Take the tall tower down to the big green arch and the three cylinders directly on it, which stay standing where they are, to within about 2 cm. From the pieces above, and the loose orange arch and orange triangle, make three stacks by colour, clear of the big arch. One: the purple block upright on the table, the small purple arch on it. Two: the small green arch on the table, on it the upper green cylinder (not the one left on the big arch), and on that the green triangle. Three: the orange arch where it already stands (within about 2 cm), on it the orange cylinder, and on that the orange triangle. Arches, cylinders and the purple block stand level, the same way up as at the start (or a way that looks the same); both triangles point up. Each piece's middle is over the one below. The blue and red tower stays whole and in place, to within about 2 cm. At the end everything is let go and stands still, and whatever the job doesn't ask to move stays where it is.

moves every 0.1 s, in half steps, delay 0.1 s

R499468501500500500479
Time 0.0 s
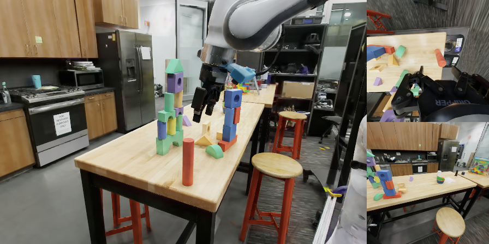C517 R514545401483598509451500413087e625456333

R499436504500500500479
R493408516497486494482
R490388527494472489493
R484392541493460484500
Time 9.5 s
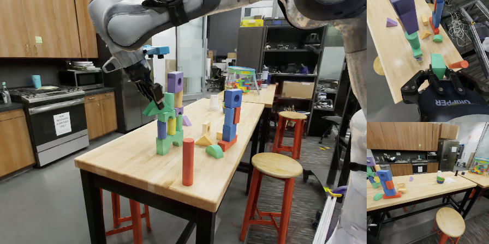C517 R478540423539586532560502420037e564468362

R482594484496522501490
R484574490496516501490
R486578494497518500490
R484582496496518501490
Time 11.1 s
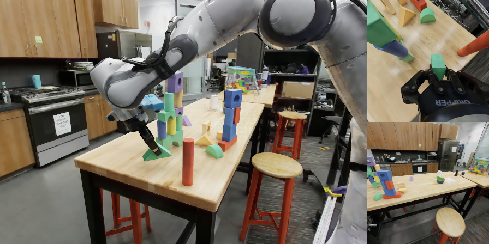C517 R477581420545587521536504407037e553479367

R487530501494504500490
R487528501
R486530500
R487532499
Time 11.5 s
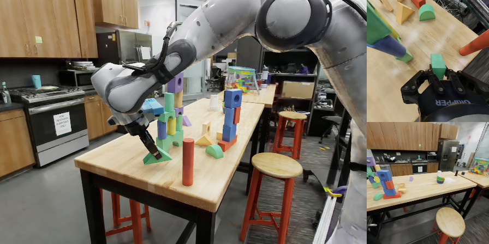C517 R477584420545587520535503406037e551480368

R489532500
R489530500
R489524500
R487518501
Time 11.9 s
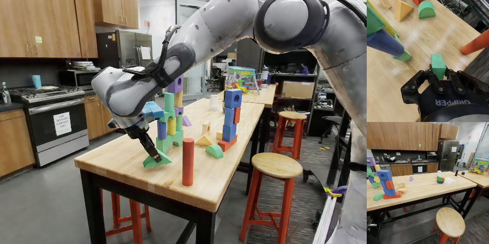C517 R477587420545587520535503406037e551481368

R487514501
R487512501
R489512503
R489512503
R489510503
R487508504
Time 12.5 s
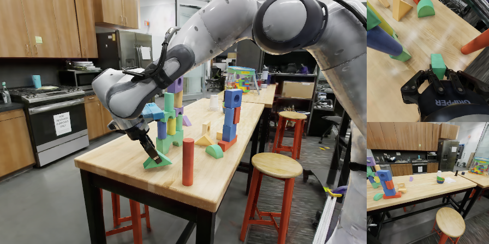C517 R477588419545587519534503406037e550482368

R489504503
R492500500
R496496499
R501494496
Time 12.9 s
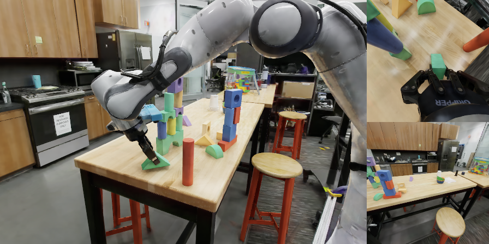C517 R475589420545588518533502406037e549483369

R504494496
R507494496
R506496497
R506498497
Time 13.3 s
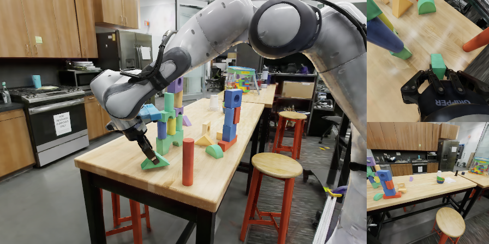C517 R475589420545588518534502406037e549484369

R504498499
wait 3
R504506499
R506514497500500497490
R508518497
R510524496499500496490
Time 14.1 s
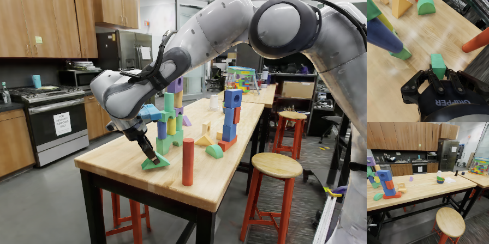C517 R476589420546587517534501406037e549484369

R508522497
R507520496
R506516497499500499530
R504512499500500500530
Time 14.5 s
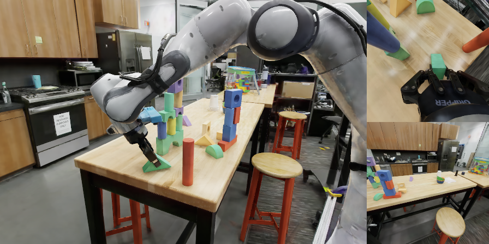C517 R477591419547587517534500406037e548485369

R503508500500500500530
R503508500500500500520
R501508499500500500511
R501508499
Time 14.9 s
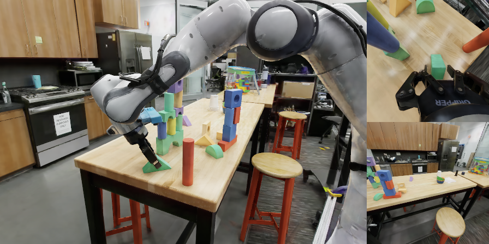C517 R477592419547586517533500406066e548485369

R492486494
R480466491
R469426494499496501500
R460392497497492503500
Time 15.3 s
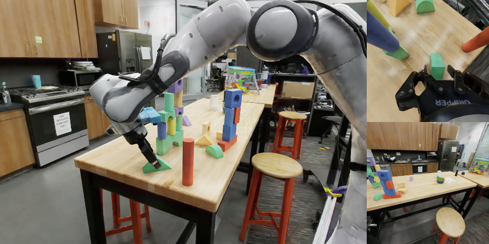C517 R476590419547586517534499406066e548485369

R467364510496484507500
R477346520493476510500
R496338533491470511500
R510338541489466511500
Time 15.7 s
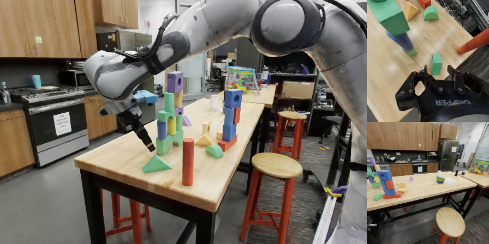C517 R471573420543588518542498409066e551482368

R524344550487464513500
R531350554486462514500
R537354554486460514500
R538356552486458514500
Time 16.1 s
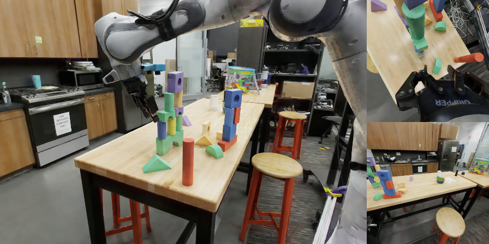C517 R473550429533592520558496419066e559473368

R539358551486456514500
R539360551484456516500
R539362557484458516500
R539364562486458514500
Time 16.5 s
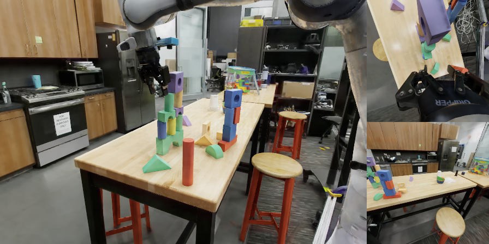C517 R479529438522596519575496434066e569467369

R542376574489462514500
R542386582489464514500
R538420575490472510500
R528450562493478507500
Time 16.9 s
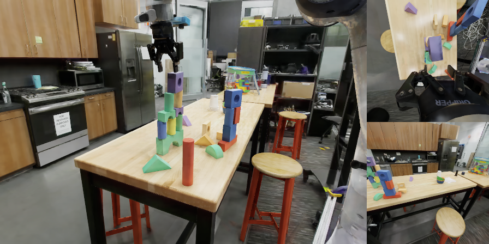C517 R486510449511598516587498450066e574465371

R517476548494484506500
R506490537496488504500
R499496527497494503500
R496504521
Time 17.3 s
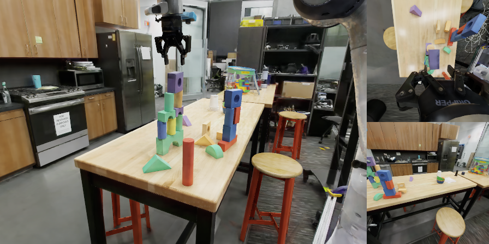C517 R491506456507599514590499457066e575466373

R496508516499496501500
R494512514
R494514514
R497516514500496503500
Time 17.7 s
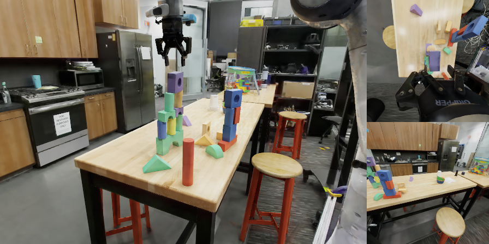C517 R491507458508599513591498459066e575466374

R497516514
R496512513
R494508511
R493506510
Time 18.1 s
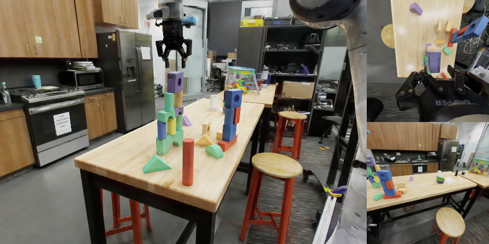C517 R492509458508599512592497460066e575466375

R493504510503500506500
R493504510503500506500
R497502508
hold
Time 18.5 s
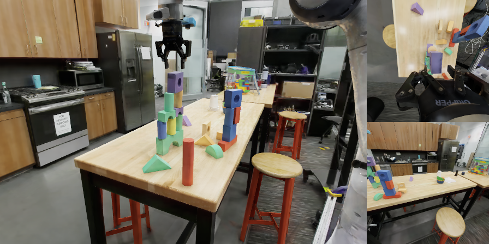C517 R491510459506599512592499460066e575466375

hold
R501496496
R501496496
R503496494
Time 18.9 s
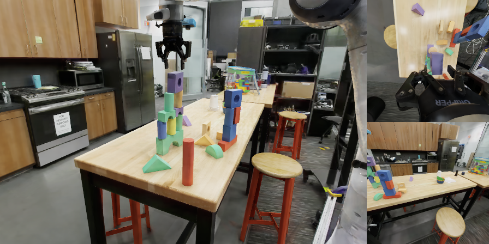C517 R491510460505599513592500460066e575466375

R501498496
hold
hold
hold
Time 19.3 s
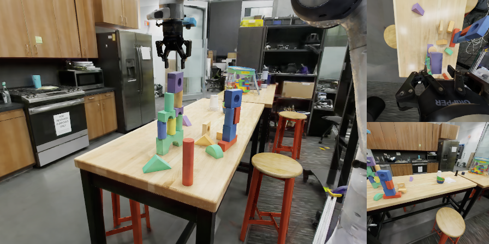C517 R491509459505599513592500461066e576466374

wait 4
R500518503
R500536506
R501548507
R504554507
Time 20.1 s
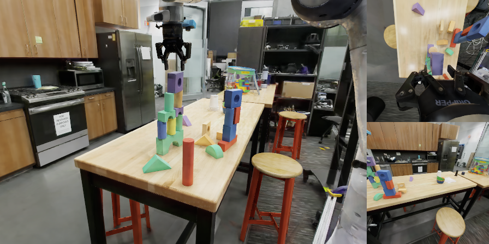C517 R490512460505599513592500461066e576466374

R507544504
R507532501
R507516499500500500460
R506506497500500500460
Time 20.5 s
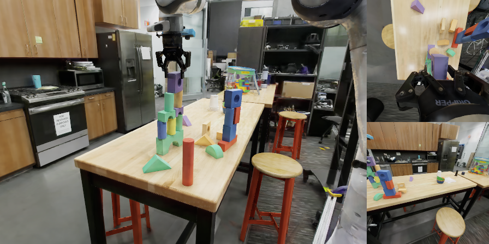C517 R490519461506599513592500461064e576466374

R506498497500500500460
R504498499500500500460
R503498500500500500460
R503498500500500500464
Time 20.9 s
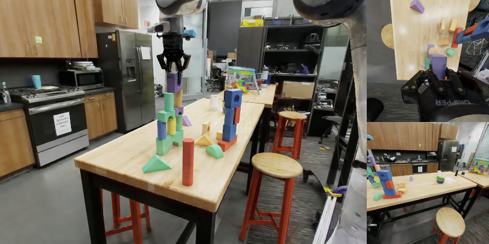C517 R491520461506599513592500461037e576465374

R503498500500500500464
R500498500500500500464
R500486500
R500472500
R497444494
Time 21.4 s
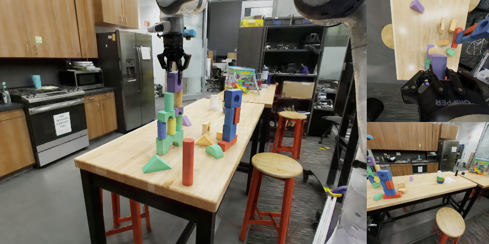C517 R491519461506599513592500461037e577465374

R494420486500502500490
R485424462499506499490
R476440442499510499490
R466476424497516497490
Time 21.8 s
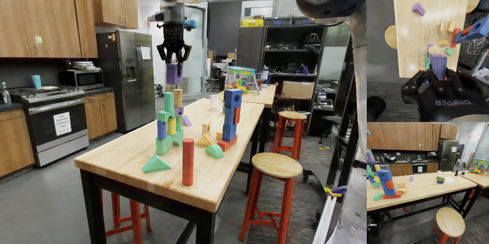C517 R491510458504599514592502460037e577465373

R463504412497520497490
R468522416497522497490
R468536419499524496490
R465542425499526496490
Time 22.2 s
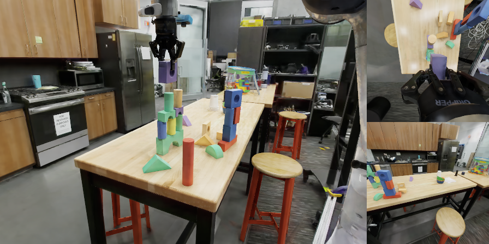C517 R484510446505599512589502454037e576464370

R458544429500526497490
R445546442501526499490
R435548455503528500490
R425550467503528500490
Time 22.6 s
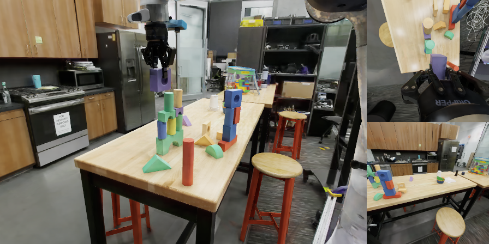C517 R478516435507599510583500444037e575464367

R415554483504528499490
R405554496503530497490
R407546505504528499490
R409554514504528499490
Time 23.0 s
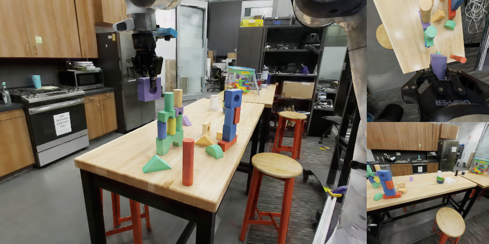C517 R468523429507599509575500434037e569467368

R418562517503528497490
R428560515503526497490
R436570515503526497490
R443578514506526497490
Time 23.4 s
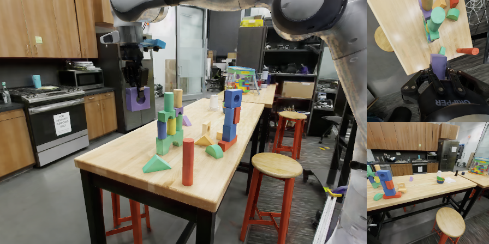C517 R459532430508599508567500425037e560474372

R448586513504528499490
R459564513506522497490
R465568513504520499490
R469572511506522500490
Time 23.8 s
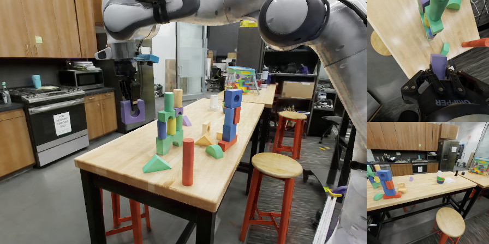C517 R454544430510599506558499419037e555479374

R470584510506524500490
R476570507504520499490
R483578506503518497490
R486584503504520499490
